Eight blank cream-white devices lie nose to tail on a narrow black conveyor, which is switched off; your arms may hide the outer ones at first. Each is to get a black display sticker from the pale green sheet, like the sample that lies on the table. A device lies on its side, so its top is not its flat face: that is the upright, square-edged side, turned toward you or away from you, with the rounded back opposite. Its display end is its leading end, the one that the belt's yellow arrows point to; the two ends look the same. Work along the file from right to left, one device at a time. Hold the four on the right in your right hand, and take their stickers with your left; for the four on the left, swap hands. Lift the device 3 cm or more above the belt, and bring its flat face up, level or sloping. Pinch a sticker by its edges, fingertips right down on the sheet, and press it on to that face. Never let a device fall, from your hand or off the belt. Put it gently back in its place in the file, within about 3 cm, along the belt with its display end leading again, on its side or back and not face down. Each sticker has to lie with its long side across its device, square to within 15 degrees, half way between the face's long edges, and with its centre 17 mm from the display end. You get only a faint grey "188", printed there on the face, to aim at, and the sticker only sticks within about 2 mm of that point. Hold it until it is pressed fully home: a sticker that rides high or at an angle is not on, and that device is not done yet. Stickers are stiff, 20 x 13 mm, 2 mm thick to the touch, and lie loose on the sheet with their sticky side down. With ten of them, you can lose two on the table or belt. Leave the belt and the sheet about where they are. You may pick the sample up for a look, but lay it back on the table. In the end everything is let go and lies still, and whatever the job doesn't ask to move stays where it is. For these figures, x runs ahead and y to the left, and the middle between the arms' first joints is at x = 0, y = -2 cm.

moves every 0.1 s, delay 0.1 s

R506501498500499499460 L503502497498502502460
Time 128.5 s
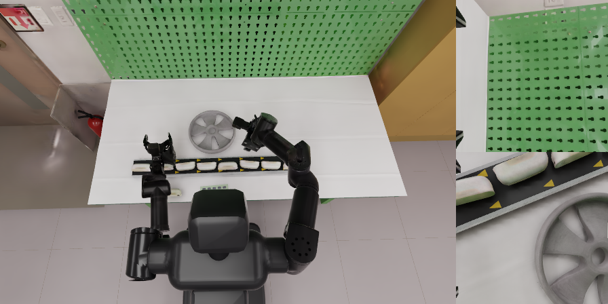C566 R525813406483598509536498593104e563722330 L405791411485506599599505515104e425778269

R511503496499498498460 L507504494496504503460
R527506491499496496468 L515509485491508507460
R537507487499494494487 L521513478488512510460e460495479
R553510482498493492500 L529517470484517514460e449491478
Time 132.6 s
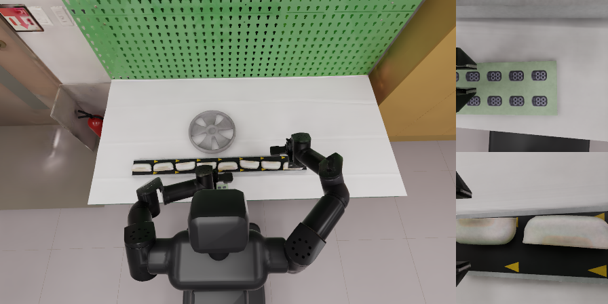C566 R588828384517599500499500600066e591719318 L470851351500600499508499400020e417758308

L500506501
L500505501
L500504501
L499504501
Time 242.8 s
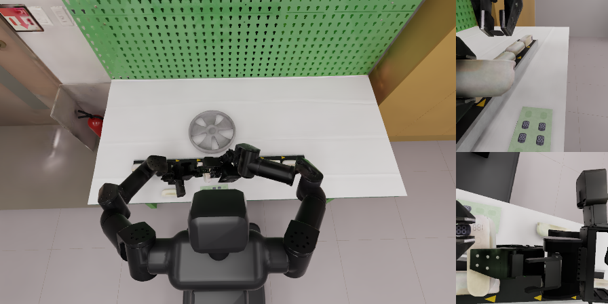C566 R475810356451586491477497597012e573737321 L469821365585550515451587490039e389747301

R491513496
R492512496
R492512496
R493510496
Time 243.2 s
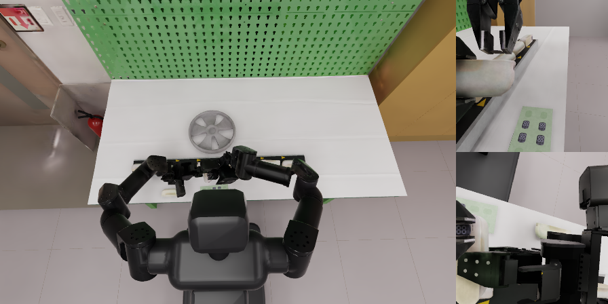C566 R473814355450586491476497597012e571739321 L469822365585550516451586490039e389747301

R494509497
R496506496
R497505496
R498504497 L502498500
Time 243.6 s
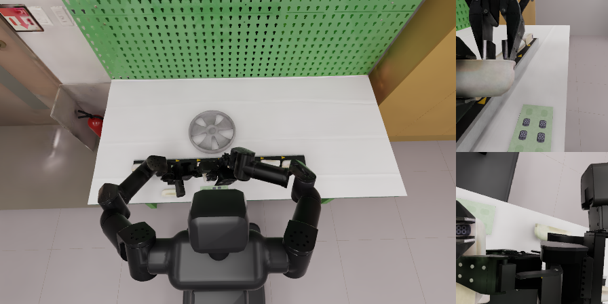C566 R472816355450586491476497597012e570740321 L469822365585551516450586490039e389747301

R498503497 L502498500
R498503497 L502497500
R498503497 L502497500
R498503497 L502498500
R498503497 L502498500
R498503497 L502498500
R498503497 L502498500
R499502498500499500514 L502498500
R499501499500499500514 L502498500
R500499500500499500511 L502498501
R501498500 L501498502
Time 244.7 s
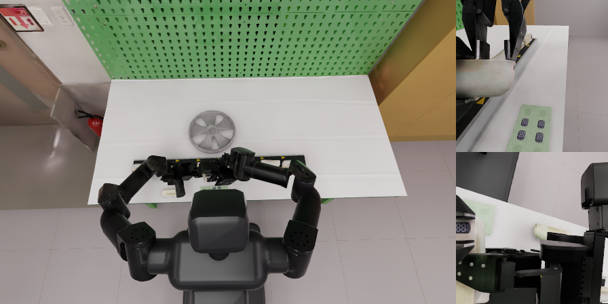C566 R472816355450586490476497597023e570740321 L469822365585550515451586490039e389747301

R502495501 L501499501
R503493501
R507488502
R510482503 L497502501
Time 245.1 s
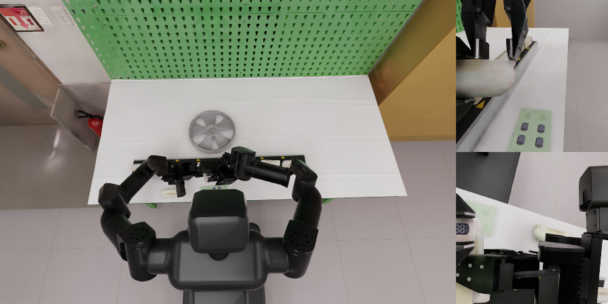C566 R473813355450586490475497597024e571739321 L470821365586549515452587490039e389747301

R510483503 L497502501
R508487503 L497502501
R505493501 L497502501
R502497501 L498502501
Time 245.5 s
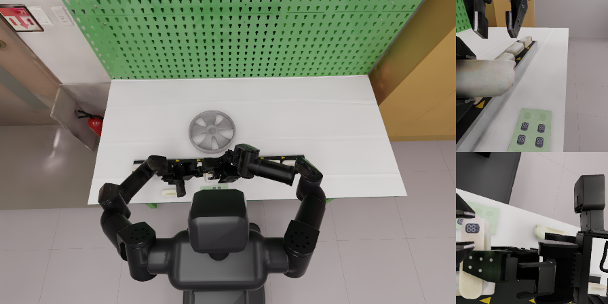C566 R476808356450586490475497597024e574736321 L470821365585550515451587490039e389747301

L499501500
hold
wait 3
L498501501498498501490
L496501502497495502490
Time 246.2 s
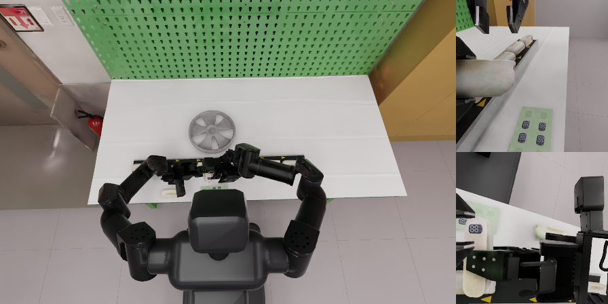C566 R476808356450586490475497597024e574736321 L469822365585551516450586489039e388747300

L491502505493489505490
L487504506490485507490
L482505507487480510490
L480506508484476512490
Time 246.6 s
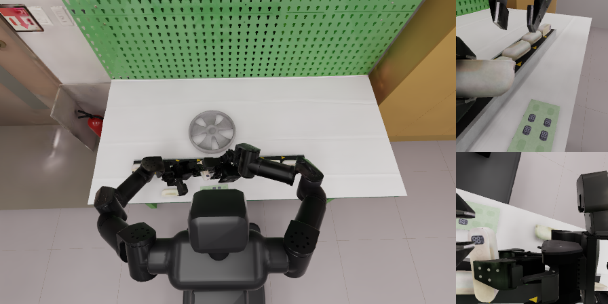C566 R476808356450586490475497597024e574736321 L463823369574563525446577465039e385747296

L478506508481473513490
L477506509480471514490
R502507498500501497500 L476505510480469515490
R503513497500502495500 L477504511480468515490
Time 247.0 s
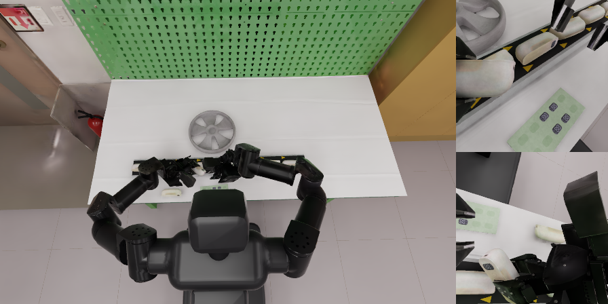C566 R477809356452587491476497597024e573736321 L451827373545585529457549424039e383748292

R504526491500503490500 L480504512480469514490
R506536488501504486500 L482503513481471513490
R507545482501504483500 L483501515483473512490
R507549481501504482500 L483502515485475512490
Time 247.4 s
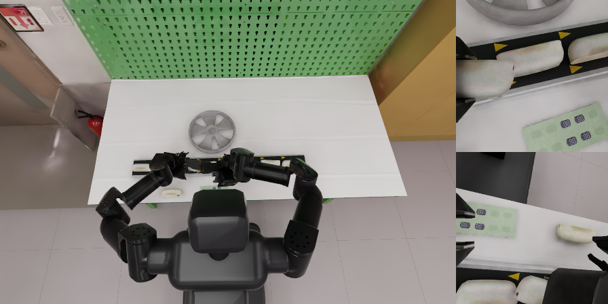C566 R481822354468595496483499599024e567739322 L441830376516598514490516402039e391751297

R505551480500504481500 L487507512488481510490
R504550480500505482500 L489510511491485508490
R500541482500503485500 L492515507494490506490
R499534483500502488500 L496517505497494503490
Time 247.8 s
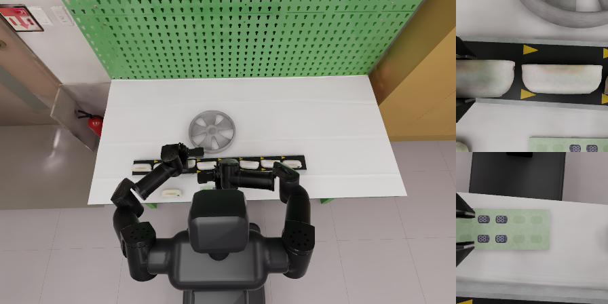C566 R487841348494600499491501600024e555745321 L436834380503600502511502401039e401753305

R497520490501501493500 L498519501499498501490
R496511492500500497500 L499520500
R498505496 L500520498
R499502498 L501519498
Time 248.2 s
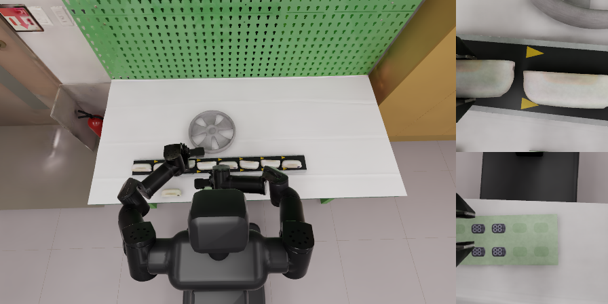C566 R486846346500600500492500600024e548748319 L435841381502600502513501401039e405754307

L500513498
L500509498
L501505499
L501503499
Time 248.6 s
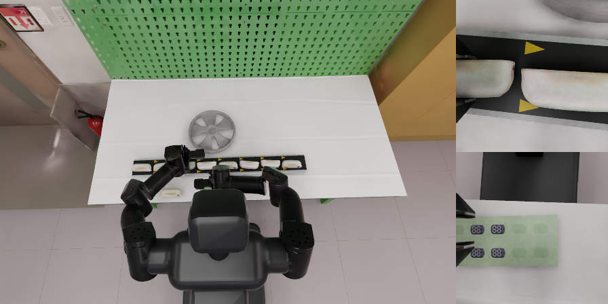C566 R486846346500600500492500600024e548748319 L435845381502600502513501401039e407755307

L501502498
L501502498
L501502498
L501502498
L501502498
L501502498
R500501500 L501502498499500500526
R500503500 L501502498499500500526
R500505500 L501501498499500500523
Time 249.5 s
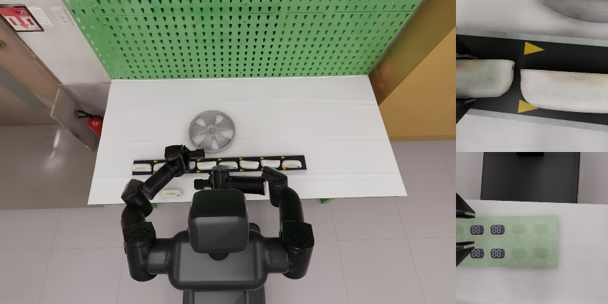C566 R486847346500600500492500600024e548749319 L435845380502600501513501401056e408755307

R500507499 L500499499500500500508
R500509499 L500491500
R499510499 L499483500
R499510499 L496475502
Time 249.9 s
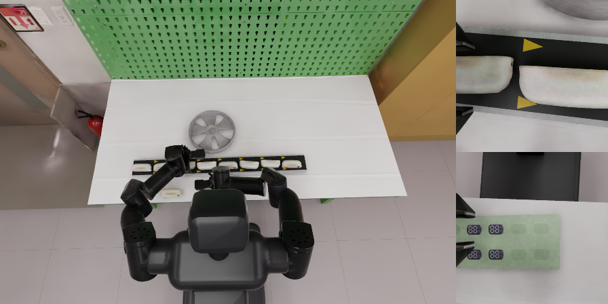C566 R486850346500600500492500600024e547750318 L436843379503600500513500401063e406754307

R499510499 L494470504
R499510499 L483475505501500502500
R499509499 L473481506501500503500
R499506499 L460489505500500505500
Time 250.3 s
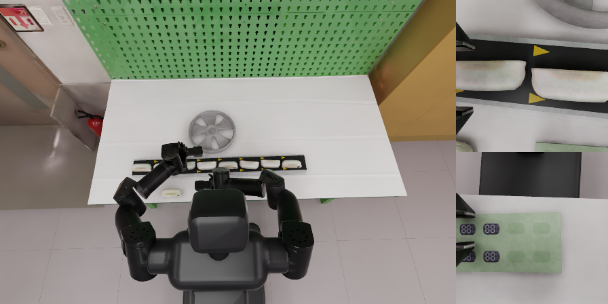C566 R486854346500600500492500600024e545751317 L430834380501600500513500401063e400751306

R499504499 L454494505500501505500
L451497505500501505500
L451498504500500505500
Re502505495 L461497504500500505500
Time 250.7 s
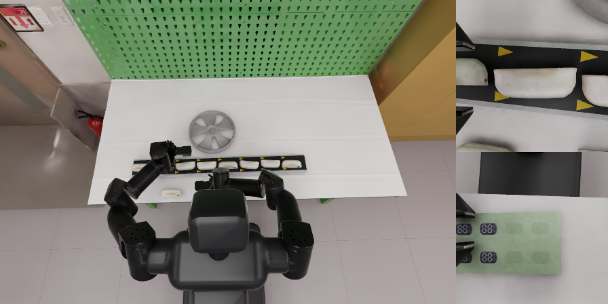C566 R486854346500600500492500600024e545752316 L412833380494600499511500401063e394748304

Re502506495 L470497504500500504500
R501502497 L484497503
R501501498 L492498502
R501501498 L498498502
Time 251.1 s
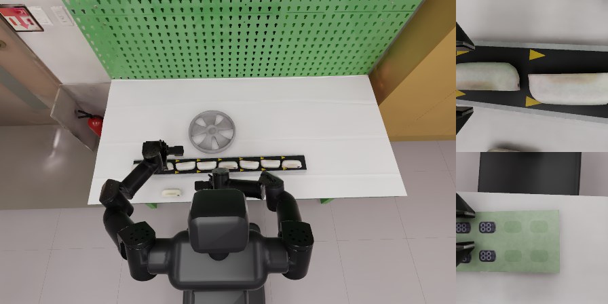C566 R486854346500600501492499600024e545753316 L404832380491600499511500401063e391746304

R501501498 L499498502
R501501498 L499498502
R501501498 L499498502
R501501498
R501501498
R501501498
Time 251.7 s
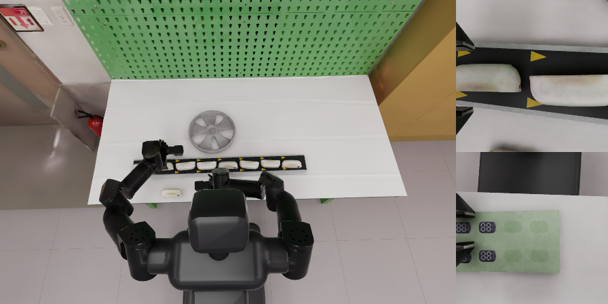C566 R486854346500600501492499600024e545753316 L404832381491600499511500401063e391746304

R501501498
R501501498499501500477 L498503500
R501501498499501500477 L497506500
R502501497499500500486 L496512500
R502501497500500500490 L496517499
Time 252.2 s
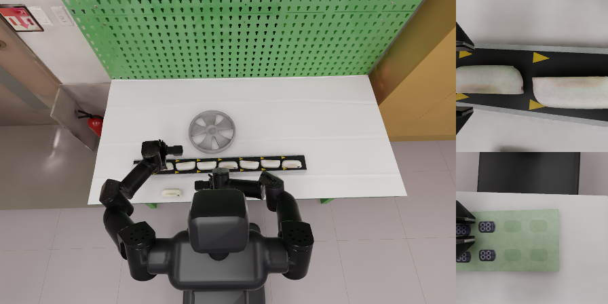C566 R486854346500600501492499600012e545753316 L403834381490600500511501401063e392747304

R502500498500500500490 L497521497
R502499498499500500490 L499523497
R502488500 L501521497
R502478502500500501490 L501519497
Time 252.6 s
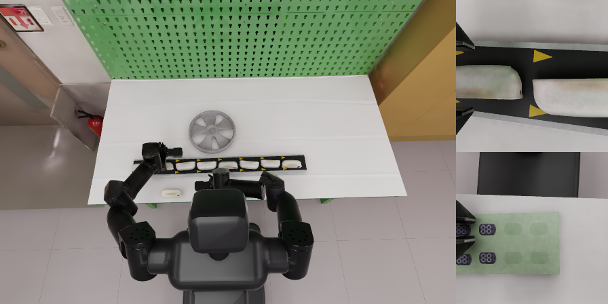C566 R486853344500600499492501600012e547752316 L402841381490600500511501401063e395749305

R502466512501499506490 L501513498
R505459518500498509490 L501508497
R511454526500498512490 L501504498
R513452531500498515490 L501503498
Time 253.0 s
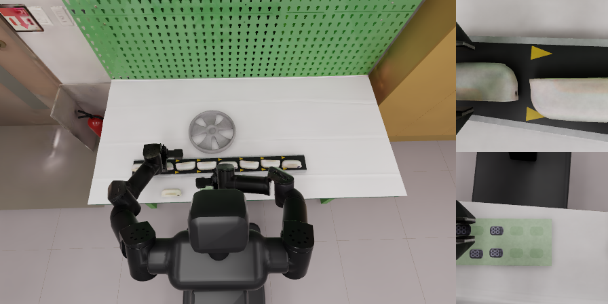C566 R485839347488599496488503599012e558747319 L401844381490600499511500401063e397750306

R517449535501498517490 L502502498
R519447535501497518490 L502502498
R519449533500498516490 L502502498
R518453531500498515490 L502501499
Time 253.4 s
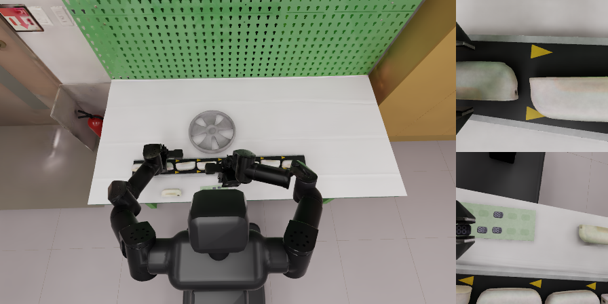C566 R488819358463593491483502598012e574739320 L402845381491600499511500401063e397750306

R514462525501498512490
R513471521501500508490
R508484512500500504490
R504492507
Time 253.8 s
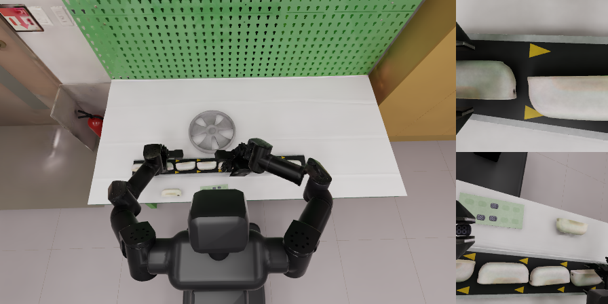C566 R492808365452587489480501598012e581734319 L402845381491600499511500401063e397750306

R501496503
R501496503
R501497503
R501497503
R500497502
R500498502
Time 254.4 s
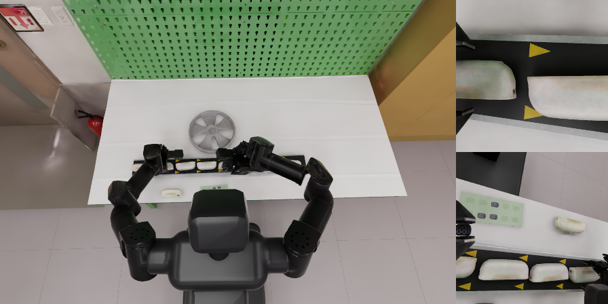C566 R492807365451587489480501598012e581734319 L402845381491600499511500401063e397750306

hold
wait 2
Le497488508
Le494476517
L493496504500501504500e496468522
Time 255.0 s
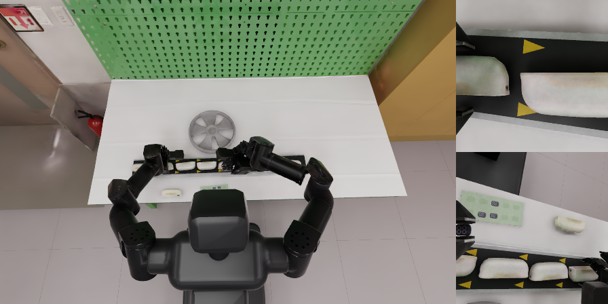C566 R492807366452587490480501598012e581734319 L404846379493600498512499401063e397746308

L491495505501501504500e500466523
L489493508503500504500e502464524
L488492510504499503500e505464524
L487492510503500503500
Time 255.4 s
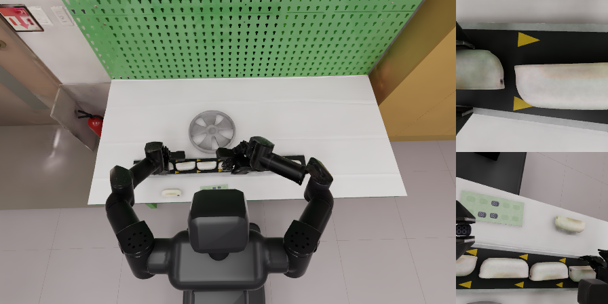C566 R492807366452587490480501598012e581734319 L405847378493600496511497401064e397738314

L486492510503499503500
L485493510504497502500e500486507
L486493510504497502500e499486507
L485492510504498503500
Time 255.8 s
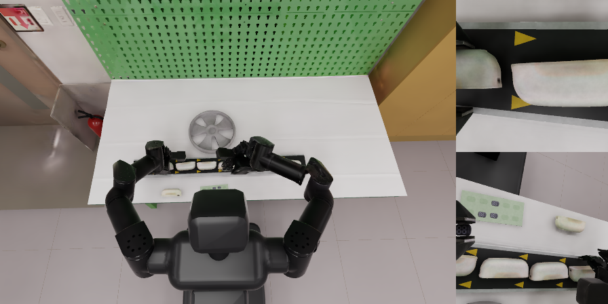C566 R492807366452587490480501598012e581734319 L406847378492600496509496400064e398735317

L485493510504497502500
L485493510504496502500
L488493508503497502500
L493495505
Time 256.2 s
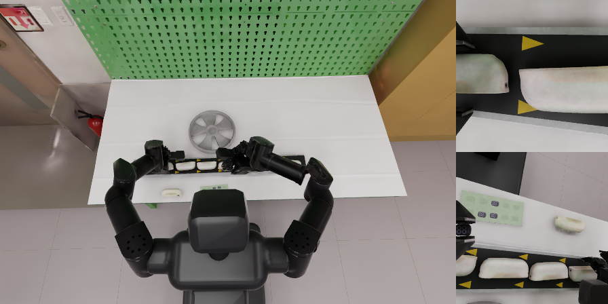C566 R492807366452587490480501598012e581734319 L403846380490600498511499401064e398733317

L497498502
L498499501
hold
hold
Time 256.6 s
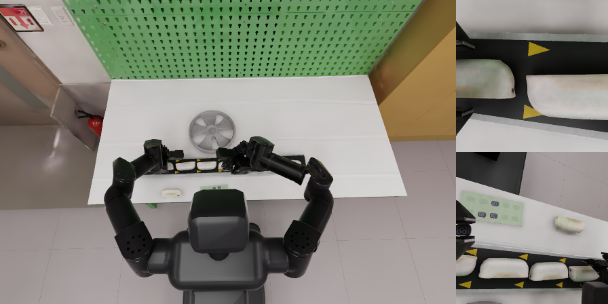C566 R492807366452587490480501598012e581734319 L402845381490599499511500401064e397733318

hold
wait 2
L500500500500500500460
L500500500500500500460
L500500500500500500460
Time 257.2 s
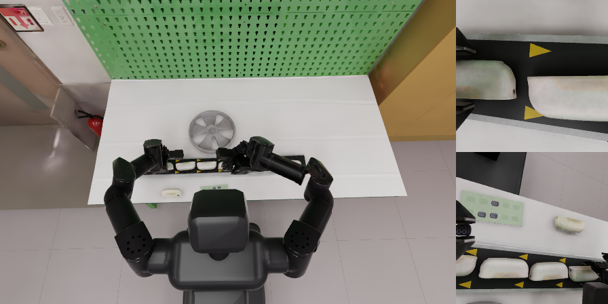C566 R492807366452587490480501598012e581734319 L402845381490599499511500401039e397732318

L500500500500500500462
L500500500500500500462
L500500500500500500461
L500495500
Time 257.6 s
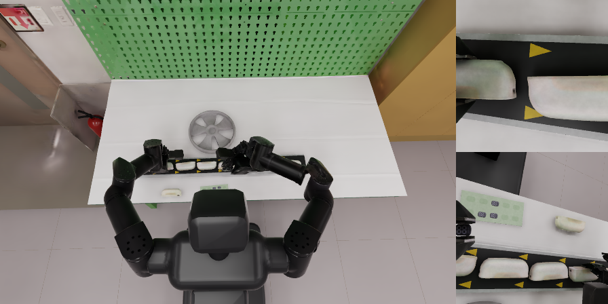C566 R492807366452587490480501598012e581734319 L402845381490599499512500401039e397732318

L500491500
L501479501
L502471501
L508468500498497497490
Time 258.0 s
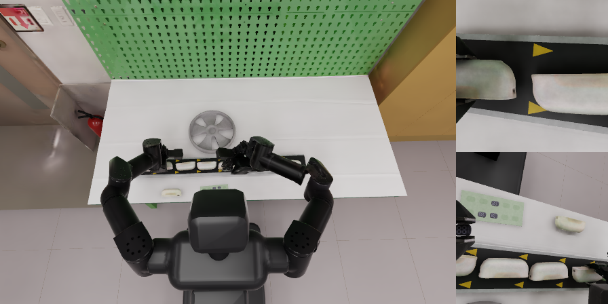C566 R492807366452587490480501598012e581734319 L402838380490599498512500401039e394728317

L513469497497493495490
L523477493495487491490
L531485490492483489490
L540491486489478486490
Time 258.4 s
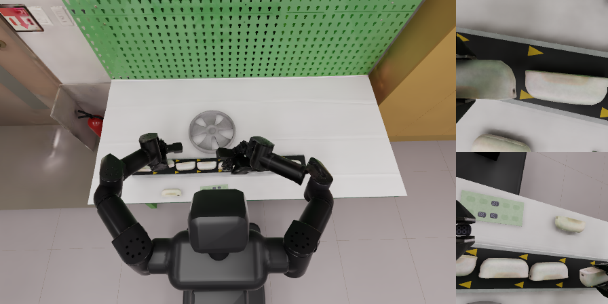C566 R492807366452587490480501598012e581734319 L410829376502599489529489405039e391724317

L547494482488474483490
R497500500 L551495479486470481490
R495500500 L554495477485468480490
R489500500 L557494476484467479490
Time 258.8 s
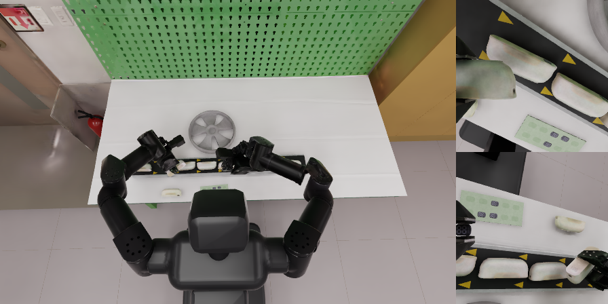C566 R491807365452587490480501598012e580734319 L431827369536591479559461429039e392729316

R485500501501500501490 L557494475483466478490
R480500500 L553495475483466479490
R479501499 L550496475484468480490
R477502498 L545497477485471481490
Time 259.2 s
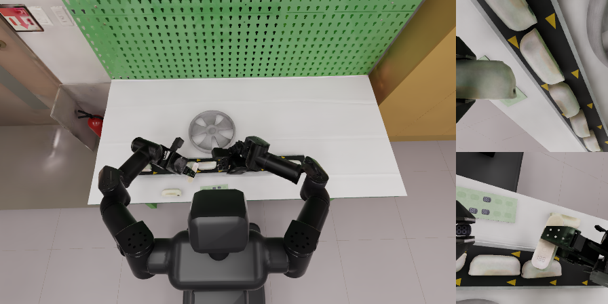C566 R485807366451587491480499598012e576735321 L454823360570570488566430473039e390738309

R477501499 L541498477486474483490
R479501499 L533500481489478487490
R482500499 L527501482491483489490
R487500498 L518501487494489492490
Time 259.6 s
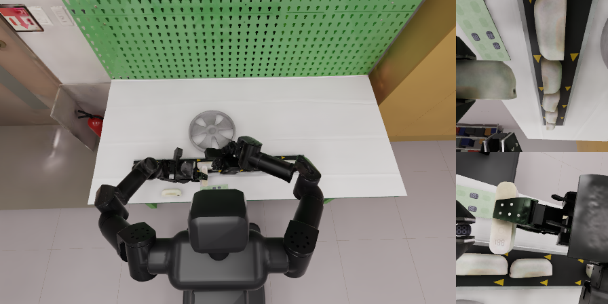C566 R477807366451587491480499598012e571736323 L469821355585553504553415505039e387748298

R491500499 L511501490496494495490
R496501499 L505500496499497498490
L502499499
hold
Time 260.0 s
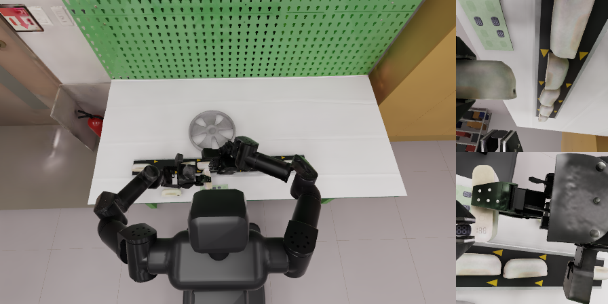C566 R475807366451587491480499598012e569736323 L472822352586550507549414510039e386750293

hold
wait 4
R498502500
R496504500
R492508499
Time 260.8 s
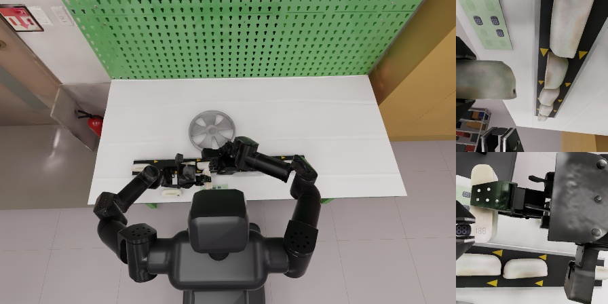C566 R475808366451587490480500598012e568737323 L472822352586550507549413510039e385750293

R489511498
R489512497
R490512497
R493511498
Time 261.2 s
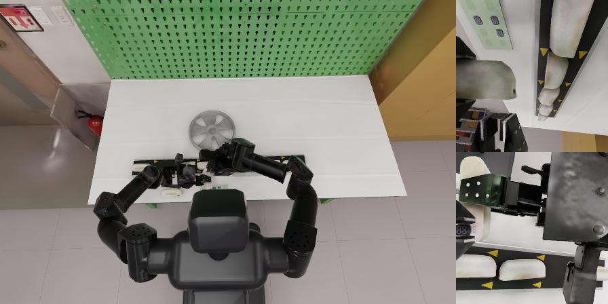C566 R471812365451586491481500598012e565739323 L472821352586550507549413510039e385750293

R494511498
R495509497
R495508496
R496506496
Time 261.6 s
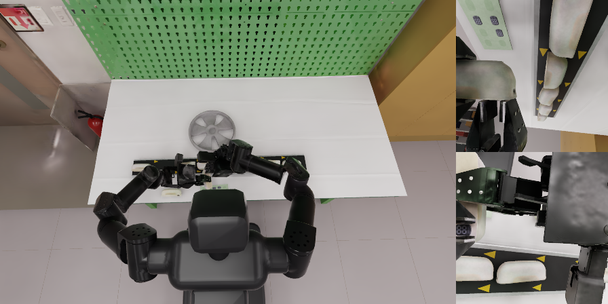C566 R469815365451587491481500598012e563740323 L472822353586550508549414510039e385750293

R497505496
R498504496 L502498500
R498503496 L502498500
R498503496 L502498500
R498503496 L502497500
R498502497 L502497500
R498502497 L502498500
R498502496 L502498500
R498502496 L502497500
R499501497500499500514 L502497500
R500500498500499500514 L502498500
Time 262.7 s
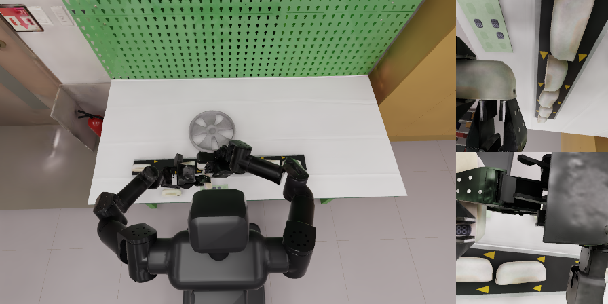C566 R469816365451587491481499598013e562741323 L471822352586551507550414510039e385750293

R501498498500499500511 L502498501
R502497499 L502498502
R503495499 L500499502
R504494500 L499500502
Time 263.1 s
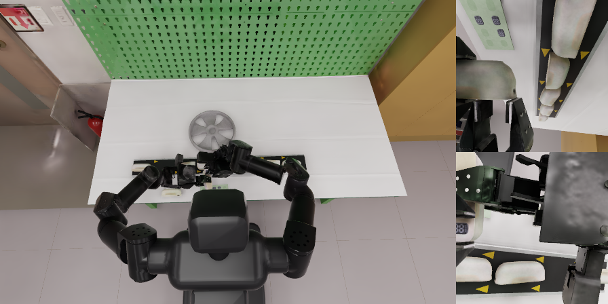C566 R469815364451586491480499598024e563740323 L472821352587549507549413510039e385751293

R508488501 L498501502
R512482503 L498502500
R512482504 L498503500
R510486505 L498503499
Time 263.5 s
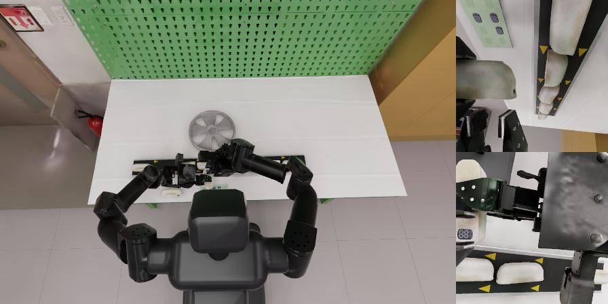C566 R472809364451586490480500598024e566738323 L472821353587549507549413509039e386750293

R506493503 L498502499
R503497502 L499502499
R502499501 L499502499
R501499501
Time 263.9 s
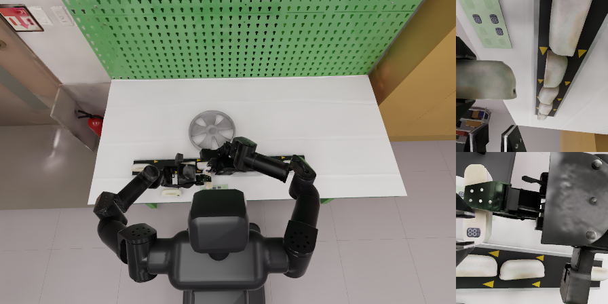C566 R473807365451586490480499598024e567737323 L472821353586550507549413510039e386750294

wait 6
R502506498500501498500 L496500502501502501490
R504511496500501496500 L492501503502505503490
R506525491501501491500 L483500509505511507490
R507535488502502487500 L477500514508516509490
R508544482501503484500 L468499522511520512490
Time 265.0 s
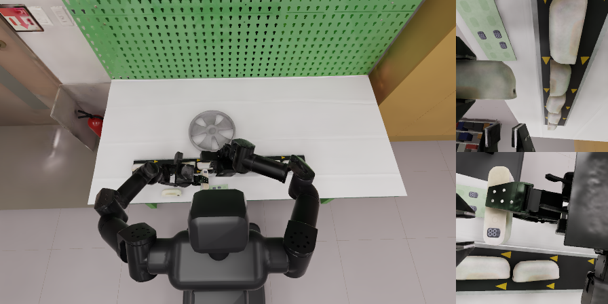C566 R478816364461592494484500599024e565738323 L465824353582558497558418497039e387746299

R508548480501503482500 L462499525513524515490
R508551479501503482500 L456499529515529517490
R506549480501503482500 L452499530516531519490
R505542482500502485500 L449500530517533521490
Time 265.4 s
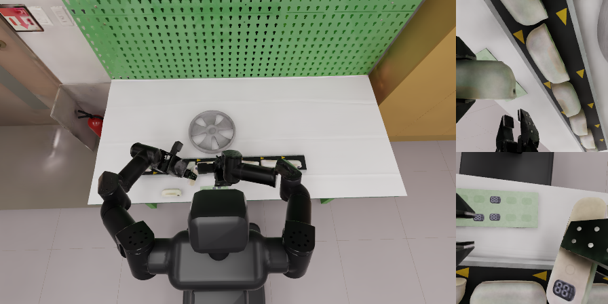C566 R485836358487599499491500600024e555743322 L445827361560578481566439457039e391737311

R501535483500501488500 L447502529518535521490
R499523489501501492500 L448503527517534520490
R497513492500500496500 L448503525516533520490
R497505496 L451503523515531519490
